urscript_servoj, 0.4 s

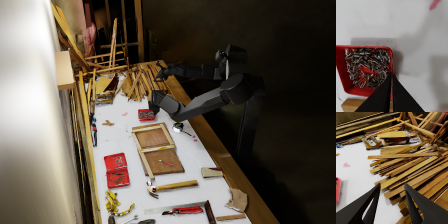R joints -17 41 10 -90 -41 -12 45, 528 -419 146, 81 -7 -58, -8 -100 0, 53. L joints 55 10 -70 45 38 -21 -70, 489 -139 28, 14 -11 -98, -95 -28 -10, 2. Camera 153 1562 1228, 12 -82 -56, -99 -14 0
servoj([-0.2912, 0.7180, 0.1750, -1.5649, -0.7102, -0.2120, 0.7922]) # right
rq_move(119) # right
servoj([0.9513, 0.1771, -1.2258, 0.7811, 0.6658, -0.3613, -1.2300]) # left
rq_move(251) # left

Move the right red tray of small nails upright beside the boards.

rq_move(120) # right
servoj([0.9519, 0.1928, -1.2355, 0.7725, 0.6625, -0.3684, -1.2294]) # left
rq_move(255) # left
